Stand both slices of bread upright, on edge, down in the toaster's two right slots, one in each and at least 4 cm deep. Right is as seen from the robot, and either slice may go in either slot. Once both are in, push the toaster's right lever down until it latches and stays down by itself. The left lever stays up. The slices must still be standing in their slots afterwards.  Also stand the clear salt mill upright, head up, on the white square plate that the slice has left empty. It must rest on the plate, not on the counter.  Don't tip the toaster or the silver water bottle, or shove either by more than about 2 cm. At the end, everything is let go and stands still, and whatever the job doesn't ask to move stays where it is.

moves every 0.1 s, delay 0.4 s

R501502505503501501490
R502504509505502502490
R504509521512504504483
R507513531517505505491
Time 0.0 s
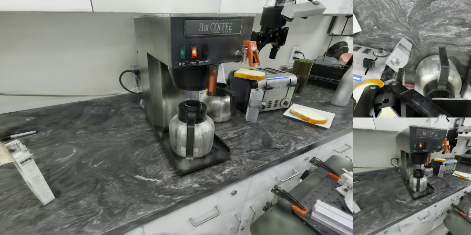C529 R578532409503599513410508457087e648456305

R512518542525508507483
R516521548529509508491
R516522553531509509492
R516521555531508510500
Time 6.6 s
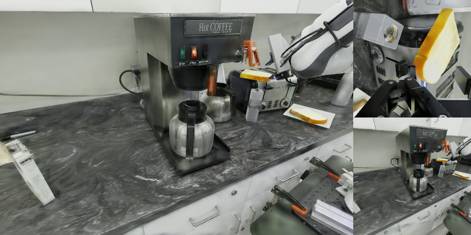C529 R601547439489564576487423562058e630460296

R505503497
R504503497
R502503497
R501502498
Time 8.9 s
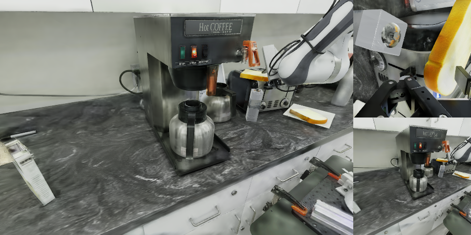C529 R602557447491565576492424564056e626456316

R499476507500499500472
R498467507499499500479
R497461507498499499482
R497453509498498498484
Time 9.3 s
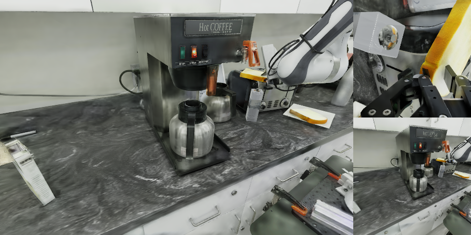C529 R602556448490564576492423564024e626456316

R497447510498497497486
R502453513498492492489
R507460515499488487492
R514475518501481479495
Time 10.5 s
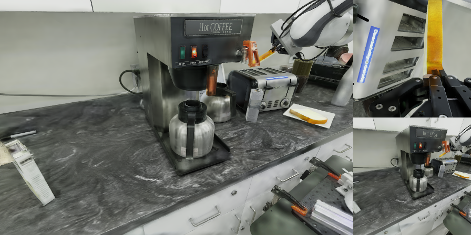C529 R609528460488561578444431546005e635456307

R521497536509467464495
R520496534509469465495
R519496532508470467495
R515497526506477473495
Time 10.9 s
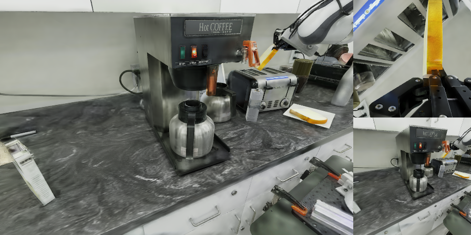C529 R616527468484560578413454518005e645454316

R511498521504482478495
R507499514502489486495
R504500509501493491495
R503501506500496494495
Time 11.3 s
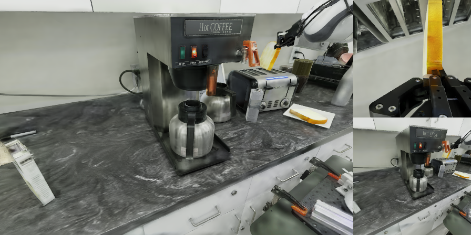C529 R622526476480559578402484486005e655455324

R502501505499497495495
R503501504499498496495
R503501504499498496495
R503501504499499497495
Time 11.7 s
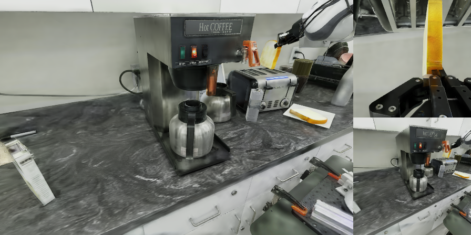C529 R624526479479559578403497476005e658456327

R502501503
R501501502
hold
hold
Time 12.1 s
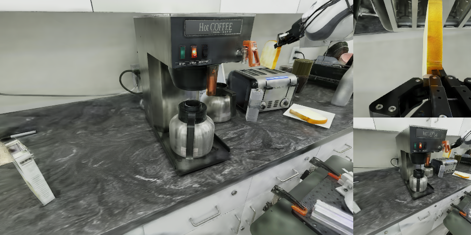C529 R624526480479560577403499474005e659456327

hold
hold
hold
hold
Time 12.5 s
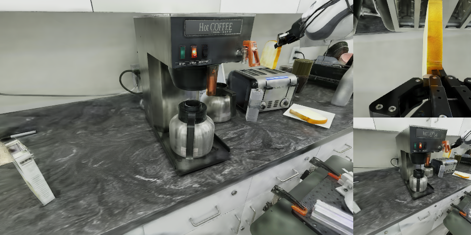C529 R625526480479560577404501474005e659456328

R500500499
R501502499
R501505498499500500495
R502509498
R501514497498500500495
R501519497
R499526497497500500495
R499532498496500500495
R498538500495500499495
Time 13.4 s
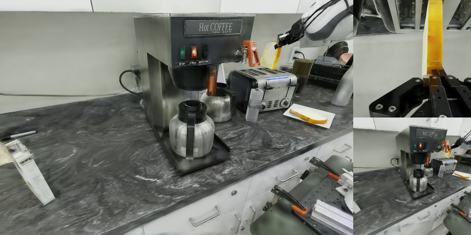C529 R625527481480561577403501474005e658456329

R498541503494500499495
R498539503494500498495
R498535504496500498495
R499523504
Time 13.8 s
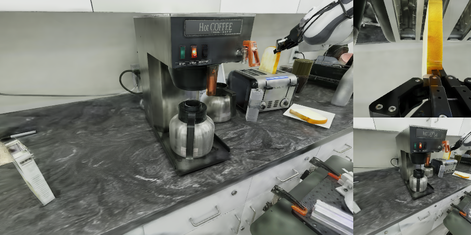C529 R625534480480564574403500474005e658456332

R500514504
R501505504
R502501503
R502498503502501501533
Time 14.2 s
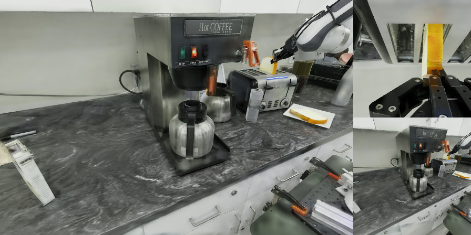C529 R625546480481570569404500473005e656457337

R502498502502501501533
R502498502502501501531
R501498501502501501522
R500499501502500501514
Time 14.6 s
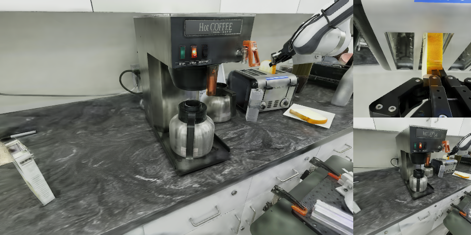C529 R624549481481571568404501473006e655457340

R500500500501500500505
hold
R500501498
R500501498
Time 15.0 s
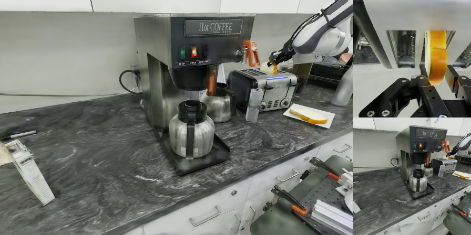C529 R625548482481570569404500474035e655457340

R500502498
R500501498
hold
hold
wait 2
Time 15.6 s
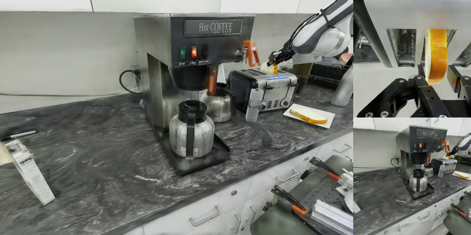C529 R625548482481570569404500474038e655457340

hold
hold
R500499498
R501497496
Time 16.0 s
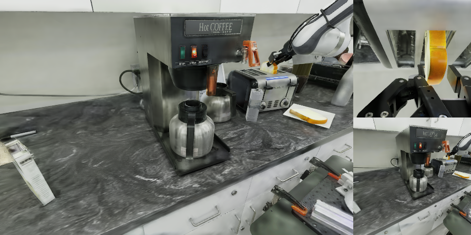C529 R625548482481570569404500474038e655457340

R502492492
R504488488
R507483480498501501505
R510480473497502502505
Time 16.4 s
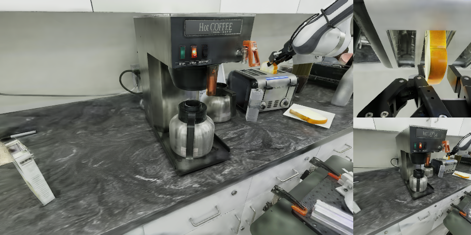C529 R625548481481570569404501474038e654457339

R519482463491505503515
R529484455487509504511
R543493447480515505512
R553501442475520505500
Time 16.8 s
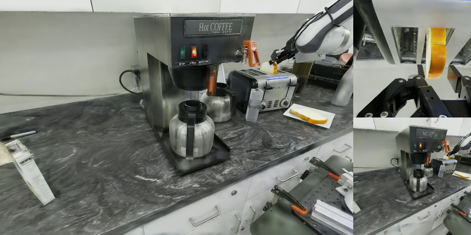C529 R626545479483569570403503475041e654456335

R560513442470523507500
R564522445468526507500
R565531454466527509500
R565536462465528510500
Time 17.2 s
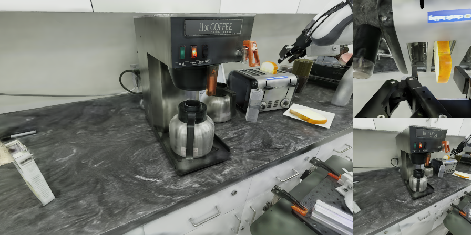C529 R636543468488578562401498484056e657456323

R564541470465528511500
R566545476464529510500
R556548485464528510500
R545549492463527509500
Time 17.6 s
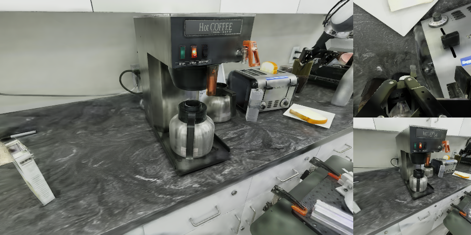C529 R655551452493593536401489510058e659456316

R525550504464525509500
R509552514464524508500
R498549520467521507500
R492547522469518507500
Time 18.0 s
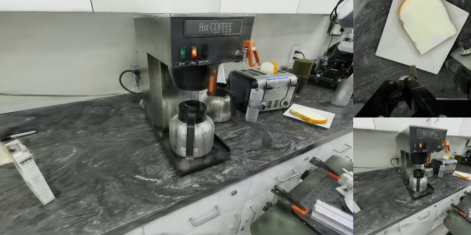C529 R671565441483598506411482542058e654456330

R492535520475514505500
R493522517481512504500
R497506513488508502500
R498493509493505501500
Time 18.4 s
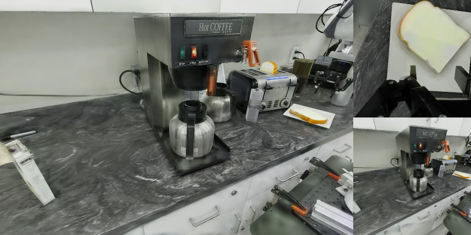C529 R673580441469593482427489567058e641463359

R499486506495504500500
R498484505497503500500
R497485504497503500500
R497486503497503500500
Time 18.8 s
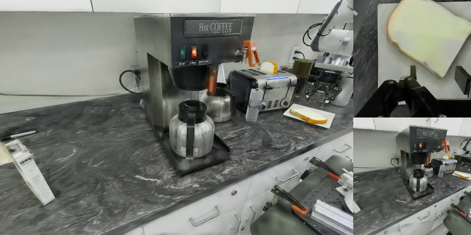C529 R671591445463588470433498575058e637475377

R498488502498502500500
R499492501
R501496499
R501498498
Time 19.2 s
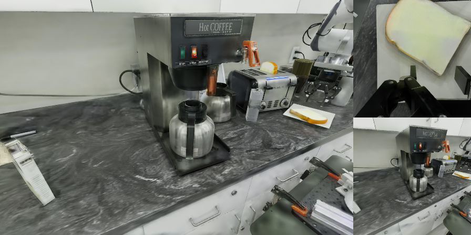C529 R671590446462587469435499576058e637476378

R501499497
R501500497
R501500497
R501500498
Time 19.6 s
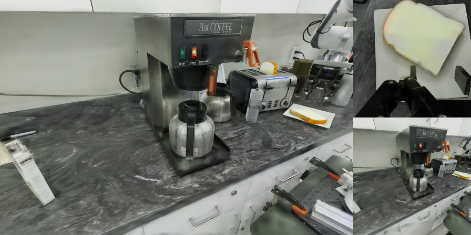C529 R670588447461587468436499577058e638476378

hold
hold
hold
hold
R499505499
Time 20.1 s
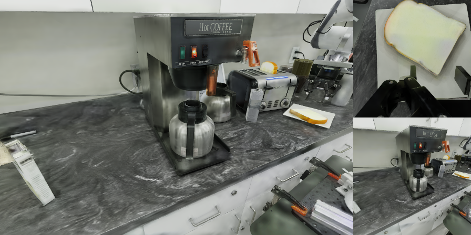C529 R670588446462587468436500577058e638476378

R500510499
R500520500
R500530501
R501536503
R502539505
R499534502
R497527499502501500500
R492519491503504501500
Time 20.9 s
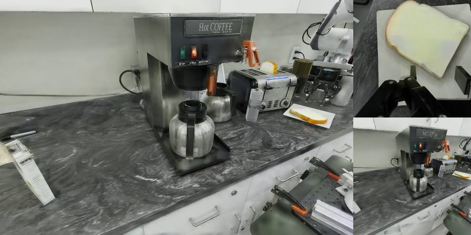C529 R670590445461586467436501577058e638476379

R487513484503506501500
R483509478504508501500
R479505473504510500500
R477503469503511500500
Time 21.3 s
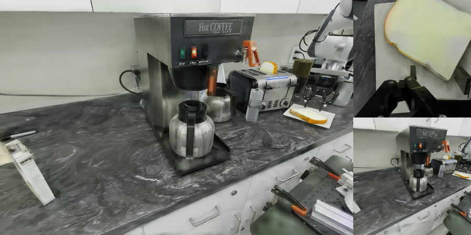C529 R670597443462586465436503577058e638478380

R476503467503511500500
R477503469503510500500
R480504471503510500500
R484503477502508500500
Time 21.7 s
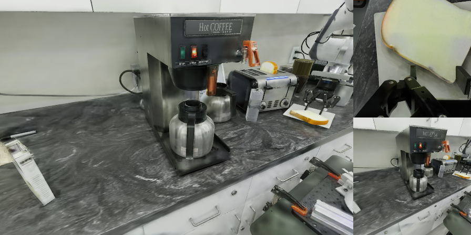C529 R667599438460586468440502580058e637475377

R488503483502507499500
R493500490502505499500
R497497496502503498500
R499486499502502499500
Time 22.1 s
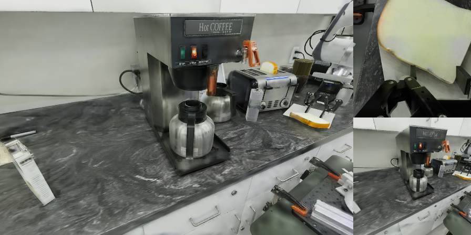C529 R661599429457586472447501585058e637469369

R501476500503501499500
R502472501507492503500
R501471501510484508500
R500479501515472515500
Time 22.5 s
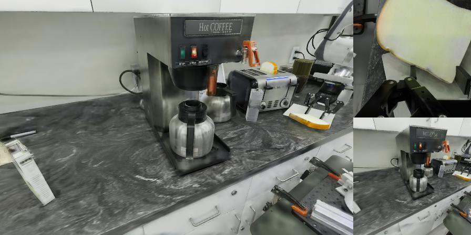C529 R659598426455585473450501586058e638466364

R503487502518463519500
R505495505521457521500
R506499508522454522500
R506503510522453523500
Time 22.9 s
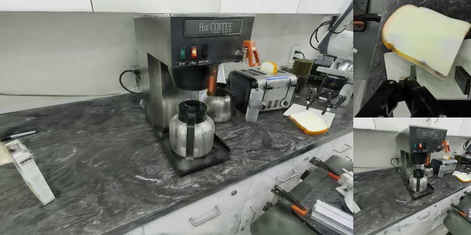C529 R659591427455586474442494581058e640463360

R505506512521453523500
R506508513521452523500
R506509514521452523500
R507508513521452523500
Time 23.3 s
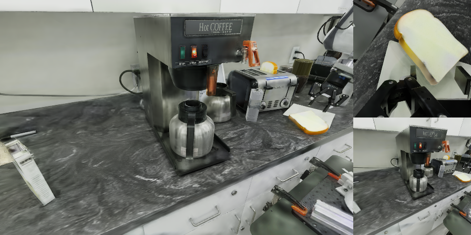C529 R659587426449581471419465547058e643463360

R508508512521453522500
R507507511517461519500
R506507510514469515500
R505507509508480510500
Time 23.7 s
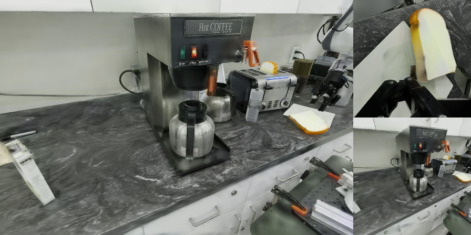C529 R659586427446576464419441496058e645467366

R504507507505488506500e499511515
R504507506502494503500
R504507505501496502500
R503506505501497502500
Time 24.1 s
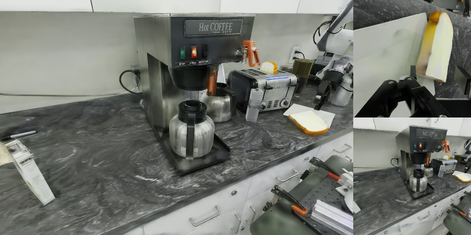C529 R660586429448574457439433459058e646470371

R503506505
R503506504
R501505504
R499503503
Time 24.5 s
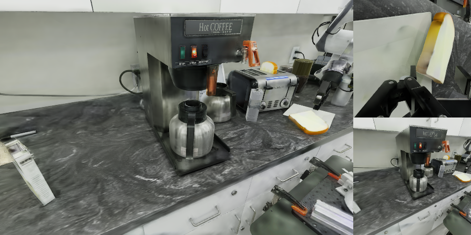C529 R660587429449573456444432453058e647471372

R498501503
R498499502
R498498501
R499498500
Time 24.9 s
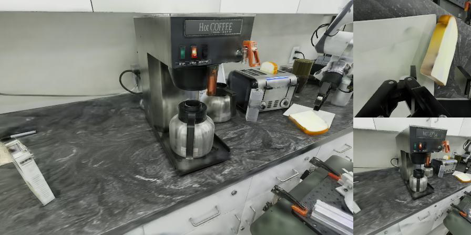C529 R662588430449573454445432452058e646472374

hold
hold
R499499499
R499499499
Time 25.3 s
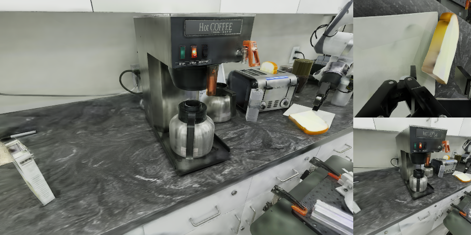C529 R661588431449573455445432452058e646473375

R499499499
R499499499
R499499499
R499499499
R496502497499499500495
R492505495498497501495
R486512491497495502500
R481519488496493503500
R482524486497494503500
R485525486497495502500
R490522489499497501500
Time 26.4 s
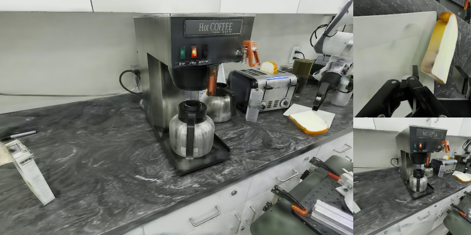C529 R660588430448572454446431452053e646473375

R494518493
R497514498
R499511500
R500509502502500498460
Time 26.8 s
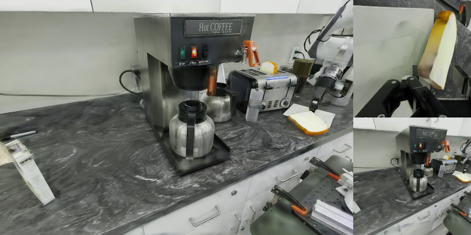C529 R655592426449569449451427452053e644474376

R500508502502500498460
R500505502502500498460
R500502502502500498460
R500496502502500498469
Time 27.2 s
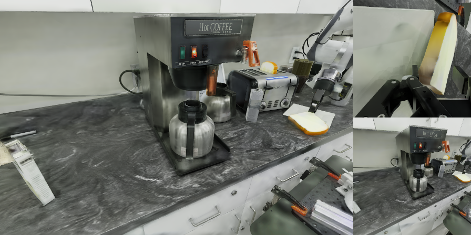C529 R654594424448568448452426452051e644475377

R499490501502500498477
R498479499501500498482
R496470495501500498483
R495463491500500498484
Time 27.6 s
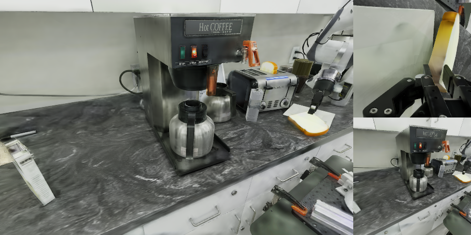C529 R654594425448568448452427452020e644474377

R494459487500500497485
R494465485499500497487
R495473485499500496488
R498485488499500496490
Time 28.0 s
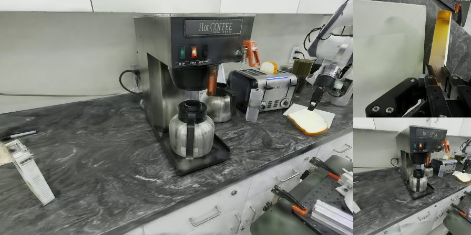C529 R652588425448568449453427450014e644472374

R500494489499500497490
R502499491498500497490
R503502492498500497490
R503502494498500496490
